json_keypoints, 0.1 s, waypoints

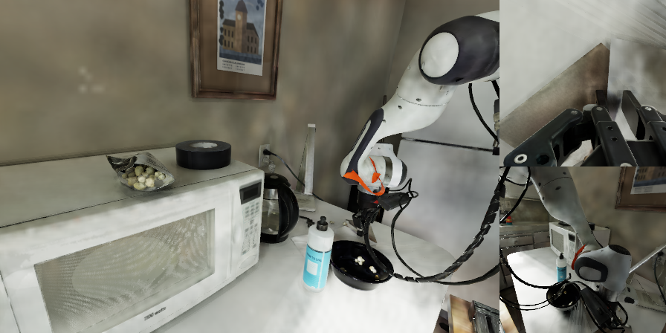R 380 -419 21, -1 0 -100, 32 95 0, 23. Camera 253 466 502, 58 -76 -30, -78 -62 4
{"arm": {"points": [380.8, -419.6, 140.7, 372.8, -439.6, 20.7, 386.5, -398.4, 20.7]}}

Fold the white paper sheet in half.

{"arm": {"points": [384.3, -419.2, 140.7, 377.9, -439.1, 20.6, 391.2, -398.6, 20.7]}}
